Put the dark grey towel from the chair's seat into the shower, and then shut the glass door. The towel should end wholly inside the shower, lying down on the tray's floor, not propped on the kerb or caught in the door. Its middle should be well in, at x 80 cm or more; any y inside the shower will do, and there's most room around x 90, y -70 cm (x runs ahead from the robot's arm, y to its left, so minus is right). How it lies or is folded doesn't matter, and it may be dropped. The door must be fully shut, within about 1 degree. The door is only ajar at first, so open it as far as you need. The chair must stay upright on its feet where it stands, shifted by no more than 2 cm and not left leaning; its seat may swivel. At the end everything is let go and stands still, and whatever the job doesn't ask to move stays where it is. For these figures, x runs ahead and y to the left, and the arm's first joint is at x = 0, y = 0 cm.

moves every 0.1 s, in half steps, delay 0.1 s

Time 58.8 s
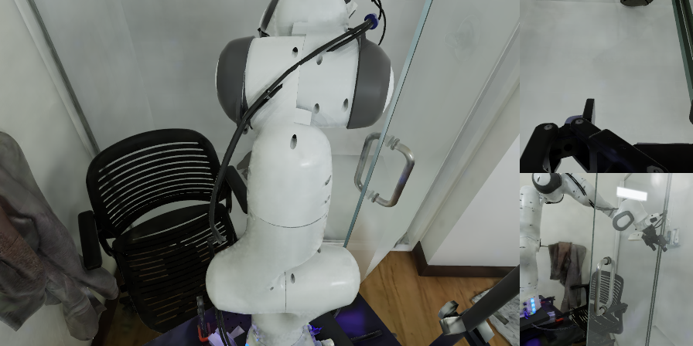C547 R541636498503575566400503500088e513564346

R450476392488502508500
R452476391487504506500
R452476391489504505500
R452476391489504505500
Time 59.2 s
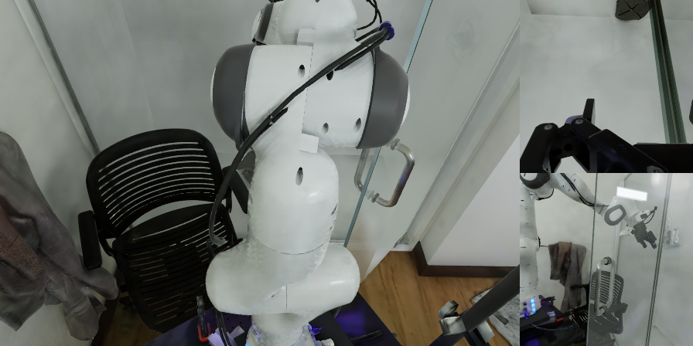C547 R535633486502578562400503500088e513560333

R452478391489504505500
R456478390489506505500
R462478390489506505500
R468478389489508505500
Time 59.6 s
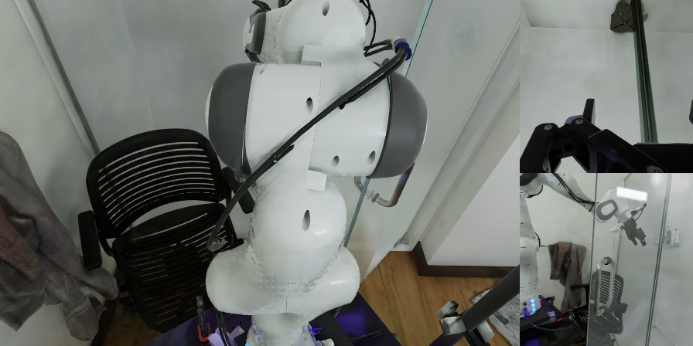C547 R527630473501581559400502499088e514559321

R471478387489508504500
R475478386489508504500
R477478386489508504500
R480478387489510504500
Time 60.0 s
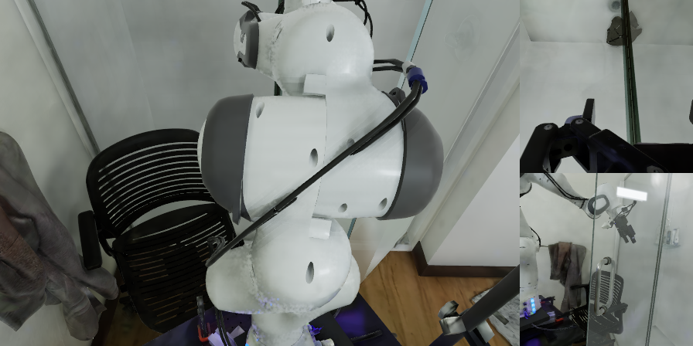C547 R522627460501584554400501500088e513560308

R484478386490512503500
R488480387490512501500
R490482386490512501500
R494484385490514501500
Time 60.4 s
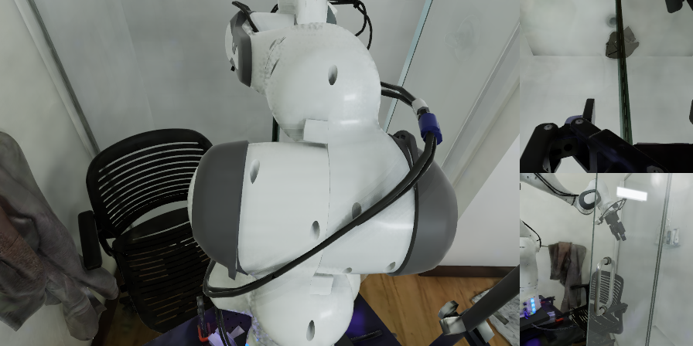C547 R519625446501587549400500502088e512562295

R498484385490514503500
R502484384492516502500
R506486385492516500500
R511488386492516500500
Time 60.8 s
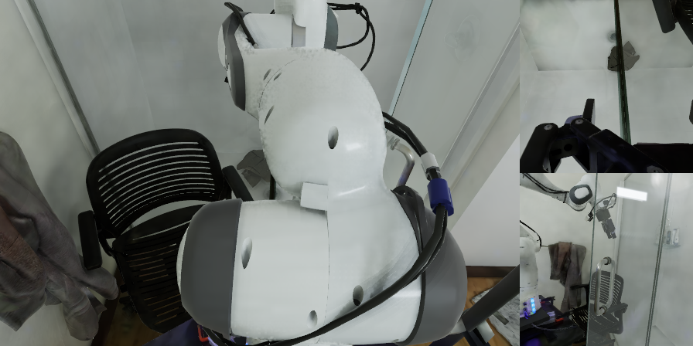C547 R518623432502590545400499505088e511567283

R515488385492516500500
R520490387492518500500
R524492388492520502500
R525492390494520502500
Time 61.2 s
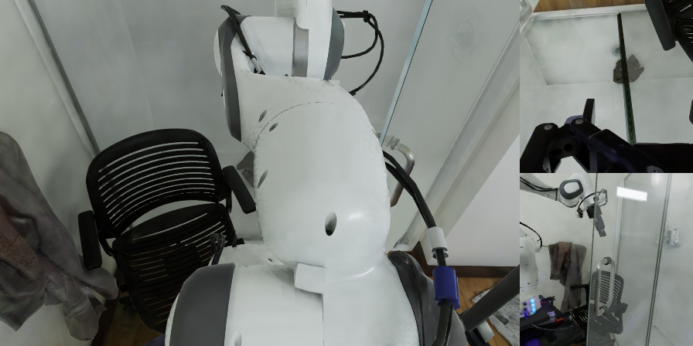C547 R519622417503592540401499510088e510574272

R526494389494520500500
R526494389494520500500
R526494389494520500500
R525494392494520502500
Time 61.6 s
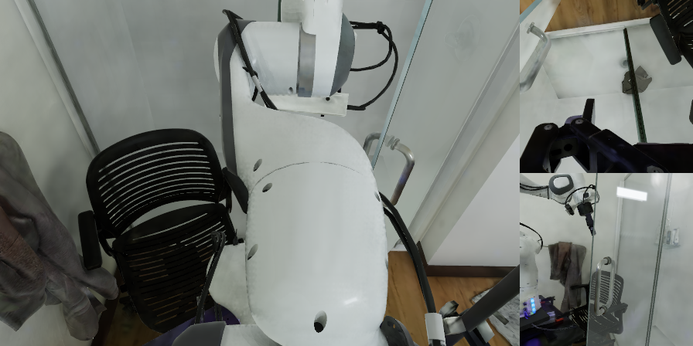C547 R523621403506594535401500517088e507581262

R524494396494518502500
R519496421496516501500
R518498430499514503500
R517500438499514503500
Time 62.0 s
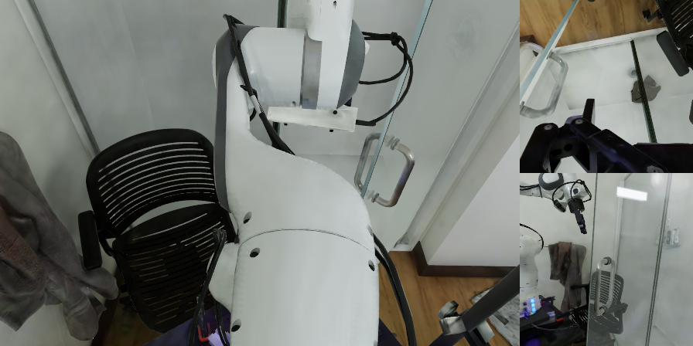C547 R525620391508595531403501522088e504589255

R516502443497514503500
R515500447499512503500
R513500454499512503500
R510500459499510503500
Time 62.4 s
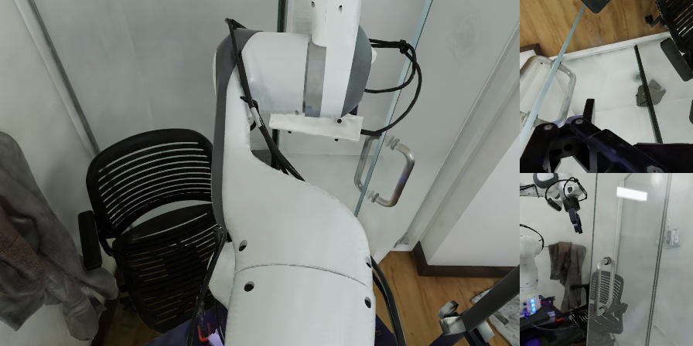C547 R527620384508595529403501525088e503593252

R509500462499510503500
R510500464499510503500
R510500464501510502500
R510498465501510502500
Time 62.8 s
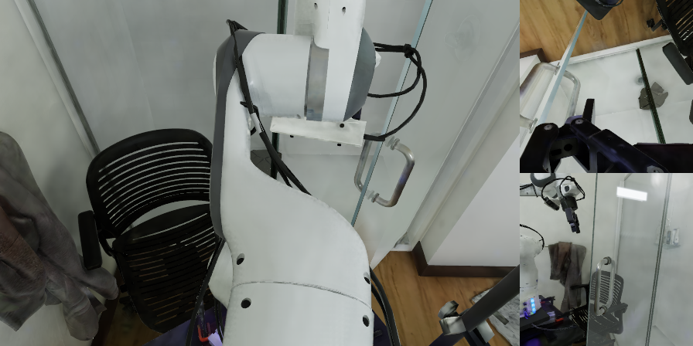C547 R528620381509596528404501527088e502595251

R508498470501508502500
R507500475501508502500
R504500480501506502500
R505502482501506502500
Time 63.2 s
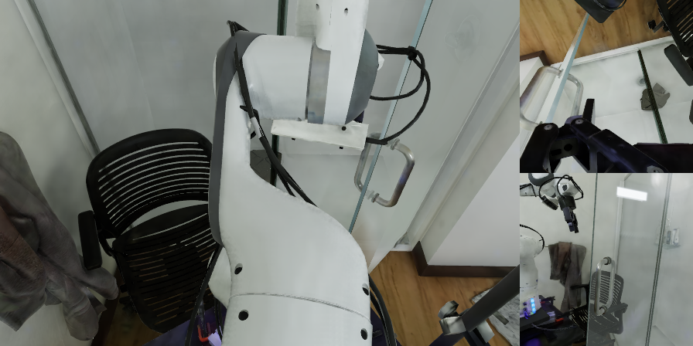C547 R528620379509596527404501528088e502597250

R505502484501506502500
R505500484501506502500
R504500486503506501500
R501500489
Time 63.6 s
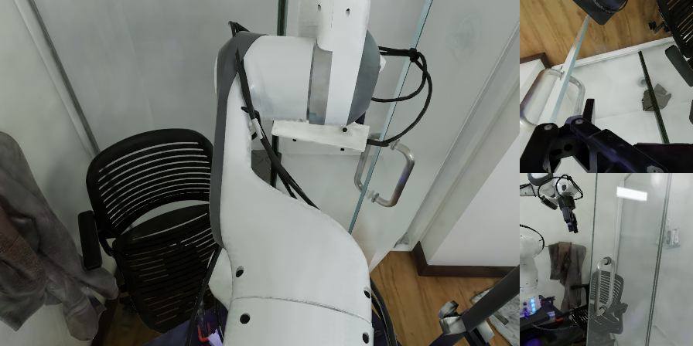C547 R529620378509596527404501529088e502597250

R498500494
hold
hold
hold
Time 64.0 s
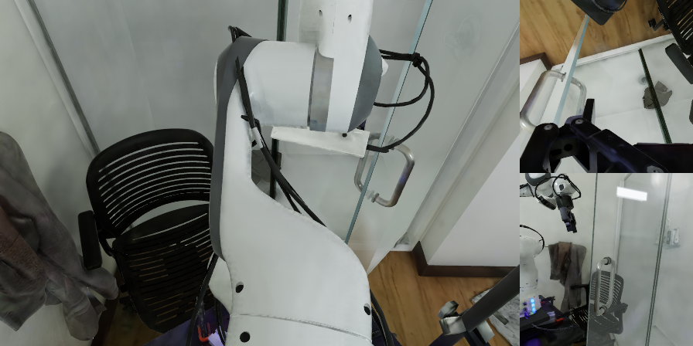C547 R529620376509596528405500531088e501599248

hold
R501500504
R501500504
R501500504
R499500504
R499500504
R513498496500498500460
R526498490500496500460
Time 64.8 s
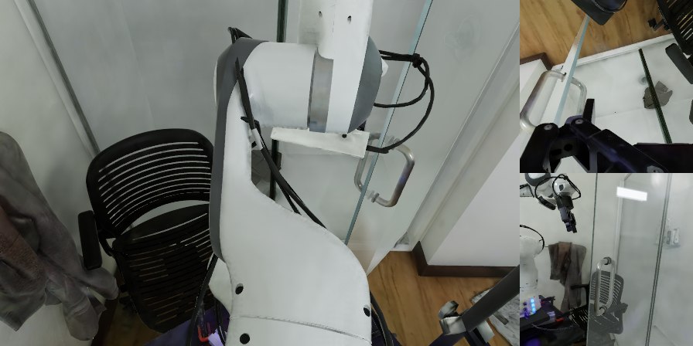C547 R529620376509596528405500531087e502600248

R540496481502494499460
R550494472503492501460
R558492463504488501460
R564488455506488500460
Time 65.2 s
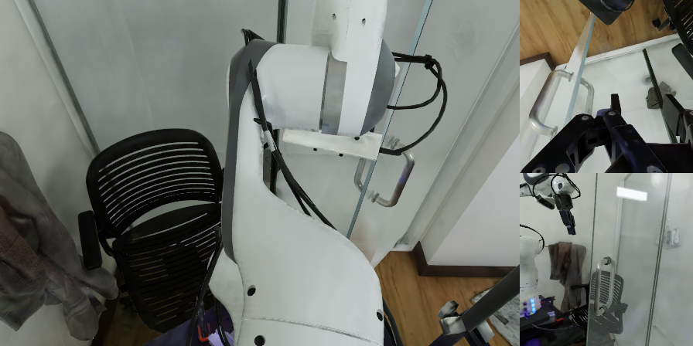C547 R535620375510596528405501531037e502600248

R574488456510484499471
R582488460513480500487
R581490464513480500500
R581496485516476499500
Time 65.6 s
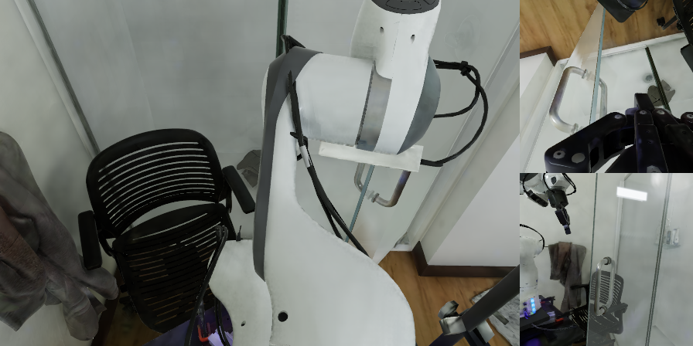C547 R546620370509595531403501525000e504604246

R583498504518474499500
R581500519520472498500
R578504535521470500500
R574506548521468500500
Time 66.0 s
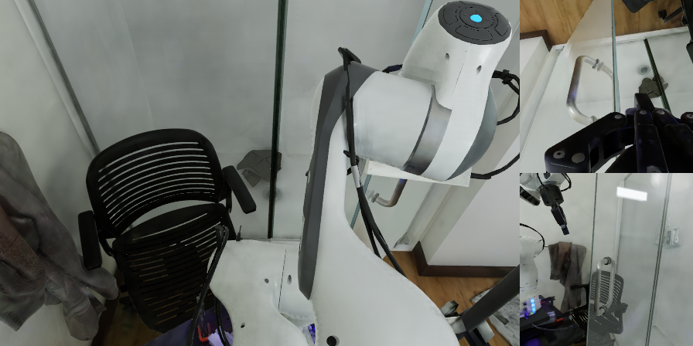C547 R559621369506592538401500516000e507607244

R569506562521466500500
R568508571521466500500
R566508578519466500500
R569510581519468500500e589464529
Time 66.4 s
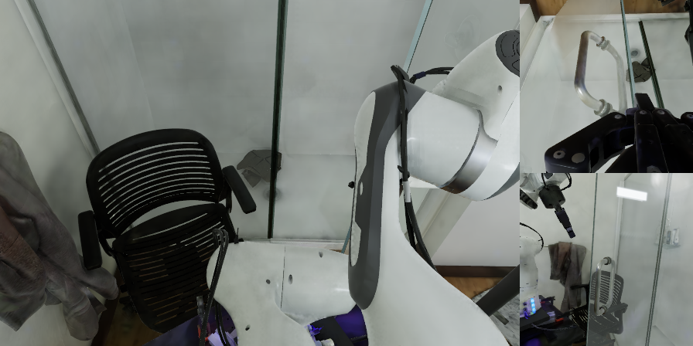C547 R569624376499587549400498502000e516608244

R567510580516470499500e586462534
R567510580516472499500
R557508577516474497500
R551506576516476497500
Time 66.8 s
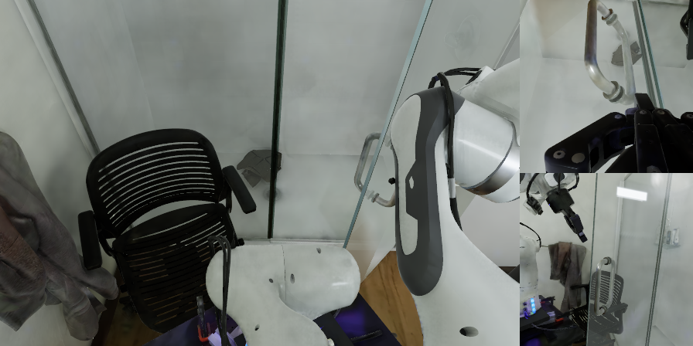C547 R578627386491582557401497488000e528606247

R527502573516482497500
R509498569514486498500
R491494559511492496500
R484492549510496497500
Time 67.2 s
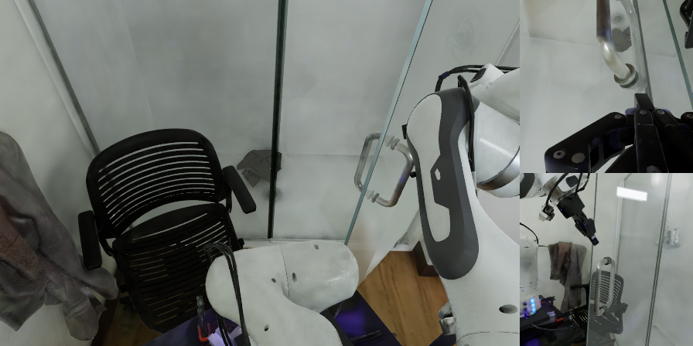C547 R580629396485577562402498479000e537605250

R480494544507498496500
R477500541
R474500539
R473498540502504499500
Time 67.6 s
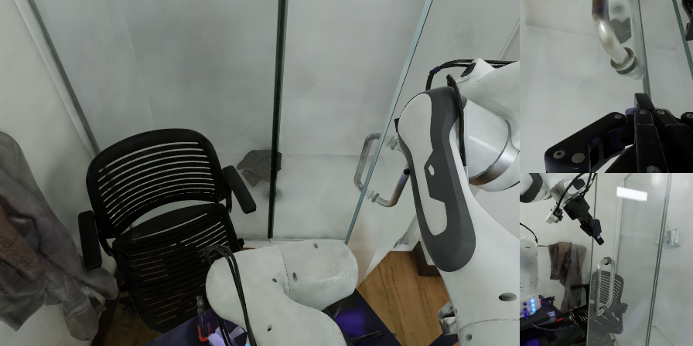C547 R578628401485575564403500478000e540604252

R464498547
R454498554
R444498561503502501500e502458527
R437498566e505454530
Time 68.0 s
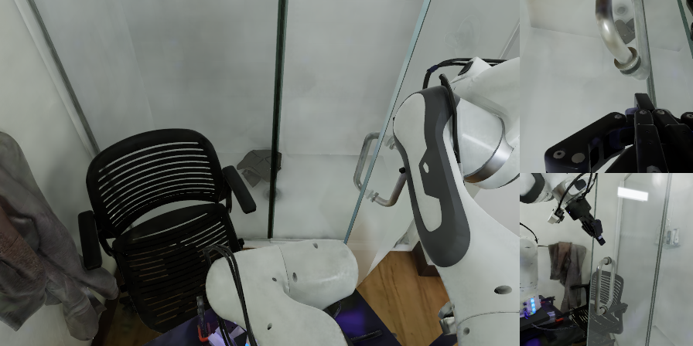C547 R578628403487575564402500480000e539603253

R431498569503502501500
R430498572
R430498572
R431498574504500505500
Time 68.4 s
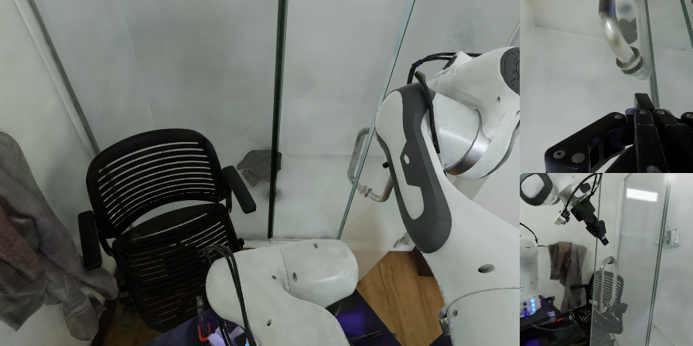C547 R574628407490576565402502482000e539599255

R429498576502500508500
R428496579502502508500
R424496586502502506500
R421496591502502506500
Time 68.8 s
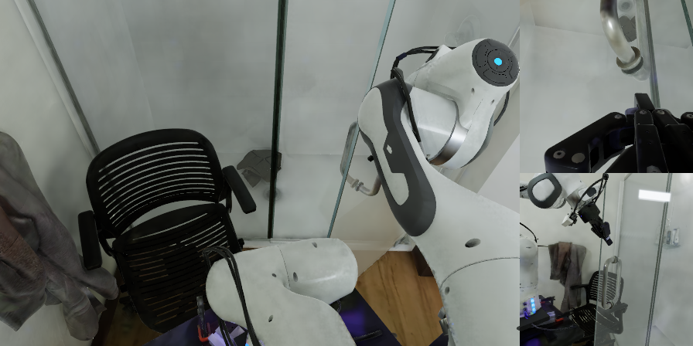C547 R569628414491576565401502484000e540594258

R418498599504504505500
R415498606504504505500
R415498610504504505500
R415498612502504506500
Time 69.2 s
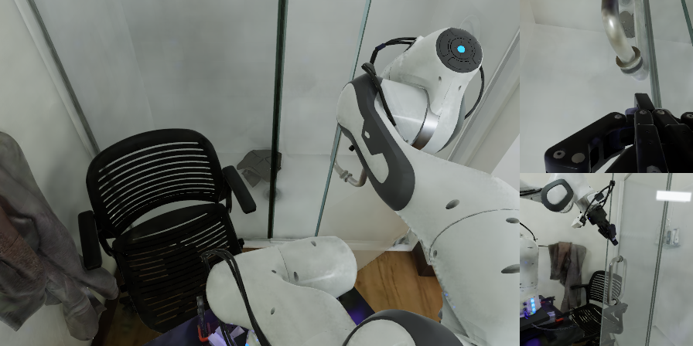C547 R561628425494575566401502488000e541586266

R418498613502506506500
R422496614499506504500
R429496614499506504500
R435494616499506504500
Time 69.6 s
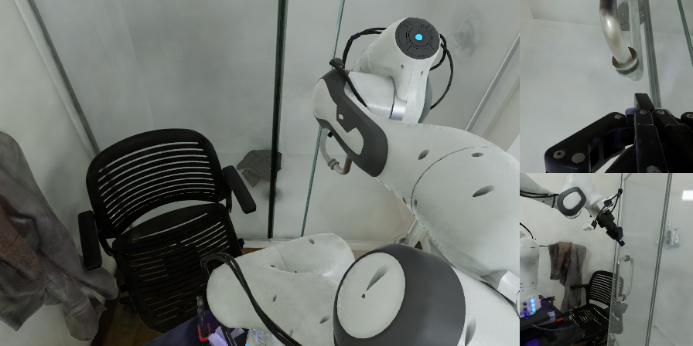C547 R553629435495575566400502491000e541579276

R442494616499508504500
R446492617501508502500
R449492618501508502500
R451492620501510502500
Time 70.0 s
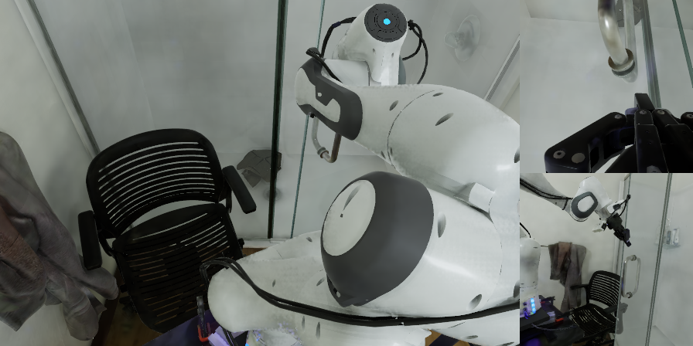C547 R545629448496575566400501494000e539570290

R456492620501510502500
R458492622501510502500
R463492624502510499500
R466492626502510499500
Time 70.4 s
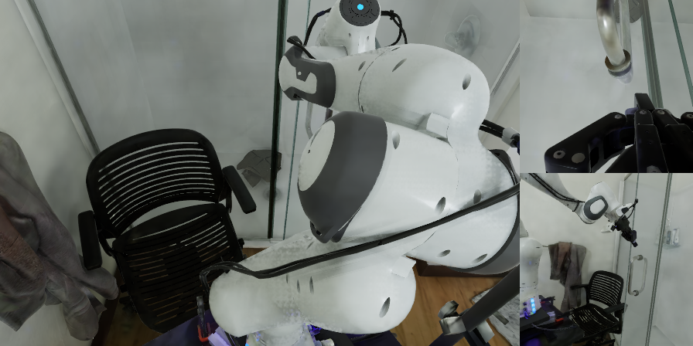C547 R539629461498575566400500497000e535564304

R472492626502512499500
R474490627502512499500
R480490625502512499500
R485490626504512499500
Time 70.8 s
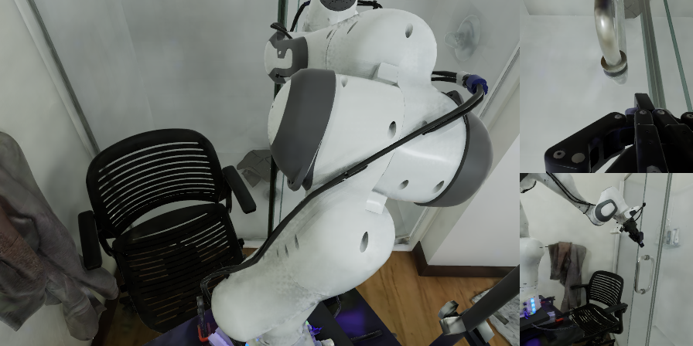C547 R534630475500576565400499501000e528561319

R488490625503510497500
R494490623505510494500
R498488616504508492500
R503488610504508492500
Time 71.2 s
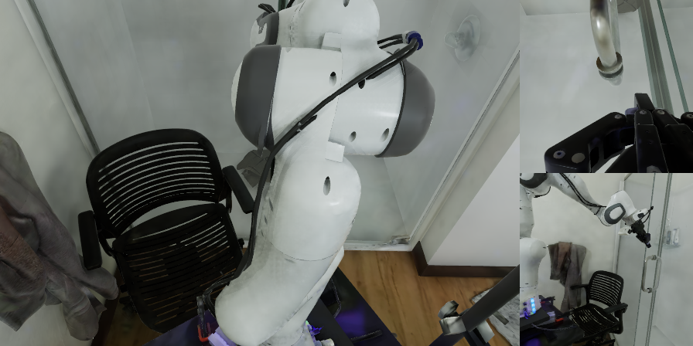C547 R530630489501576565400497506000e518561334

R505488603503508491500
R507490596501508491500
R509492589500506494500
R510494585499506496500
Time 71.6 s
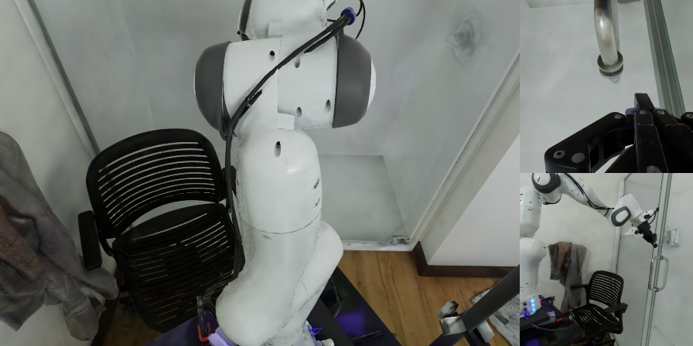C547 R529629502505575566401498510000e506564346

R512494578499506496500
R510496574499504496500
R509496569
R507496563499502498500
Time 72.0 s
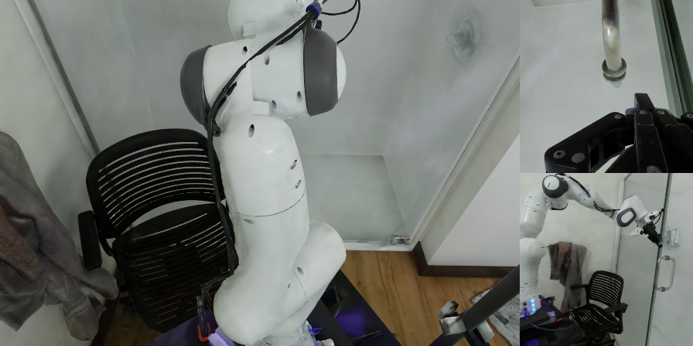C547 R529629511508575566401500513000e500568355

R510478524491502499540
R513460488482500501540
R514432445470500505540
R520410414462500505540
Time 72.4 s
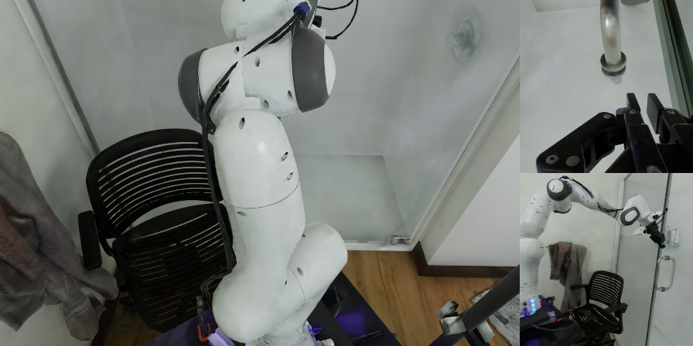C547 R530629513509579561401501513022e499570359

R516398397458500507540
R511396392459500509540
R508412405465500509534
R507428422470500505521
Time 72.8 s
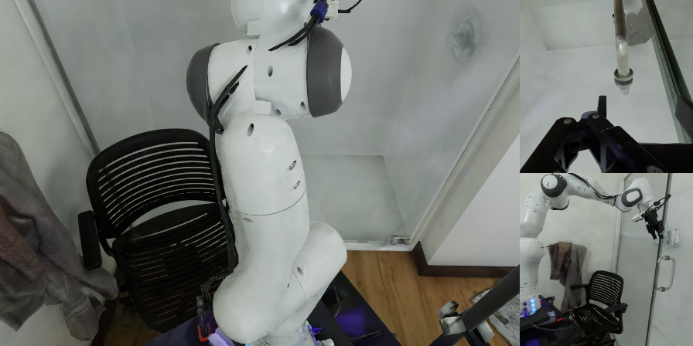C547 R532616499506590543401500513073e502567354

R507456454482500501508
R506476479489500499500
R505490494
R506494498
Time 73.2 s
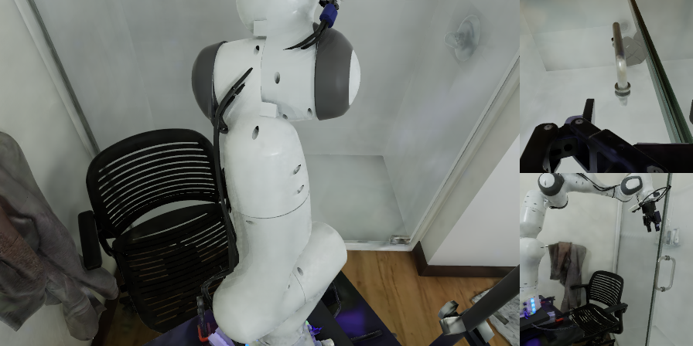C547 R532610491503594534401499512088e504566353

R506494500
R507494502
R505494503
R506494505
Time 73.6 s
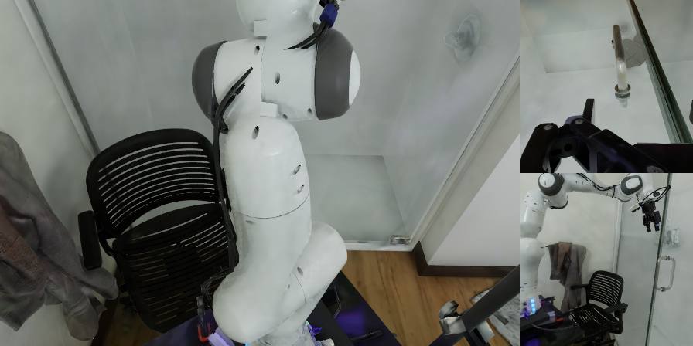C547 R532609491503594533401499512088e504566353

R504498505
R502500506
hold
hold
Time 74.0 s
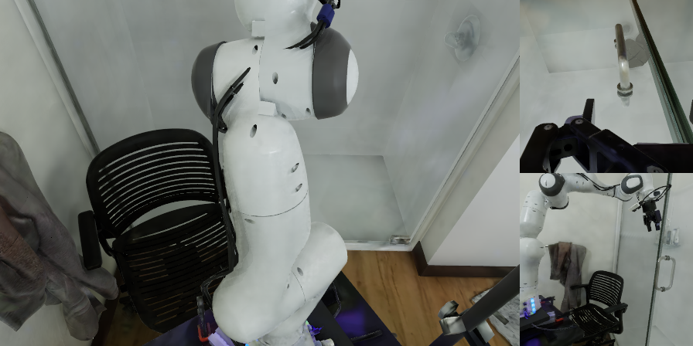C547 R533609491504594533401500513088e504567354

hold
hold
hold
hold
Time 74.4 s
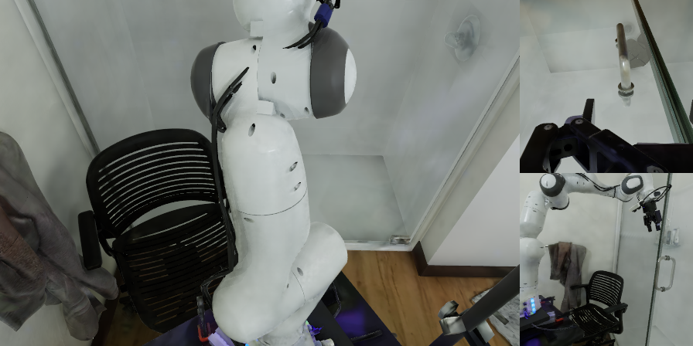C547 R533609492505594533401501513088e504567354

hold
R497500497
R497500497
R497500497
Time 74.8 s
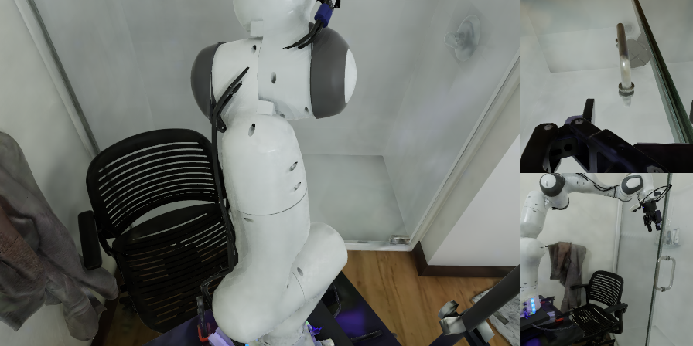C547 R533609492505594533401501513088e504567354

R497500497
R497500497
R497500497
R497500497
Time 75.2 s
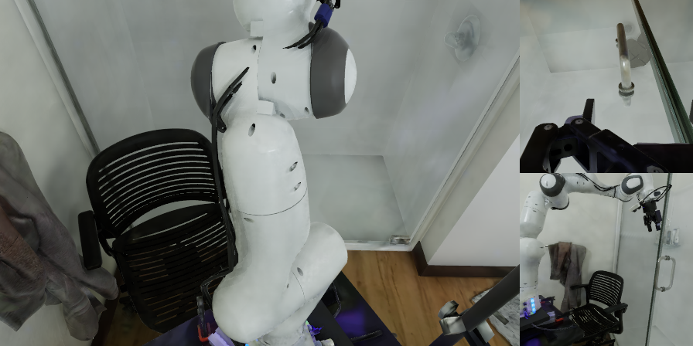C547 R533609492505594533401501513088e504567354

R497500497
R497500497
R497500497
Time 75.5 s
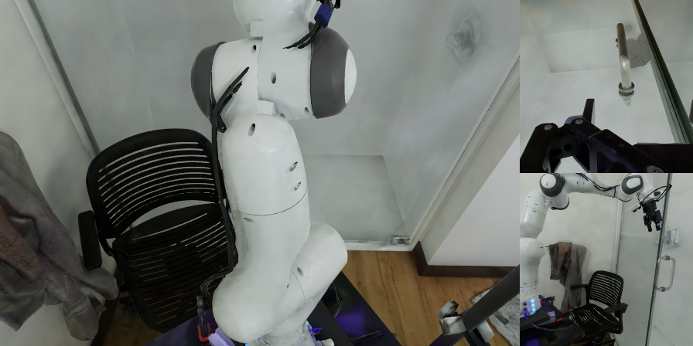C547 R533609492505594533401501513088e504567354

R497500497
R497500497
done
